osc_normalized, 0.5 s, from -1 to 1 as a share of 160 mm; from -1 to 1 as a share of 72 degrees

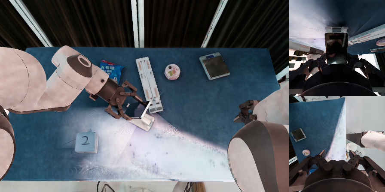R 329 -247 312, -1 0 -100, -100 0 1, 85. L 460 47 95, -35 -76 -54, 91 -41 0, 73. Camera 208 -5 843, 38 2 -92, 7 -100 1

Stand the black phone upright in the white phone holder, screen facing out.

[0.000, 0.000, 0.000, 0.000, 0.000, 0.000, -1.00, -0.003, 0.001, -0.001, -0.001, 0.001, 0.002, 0.22]
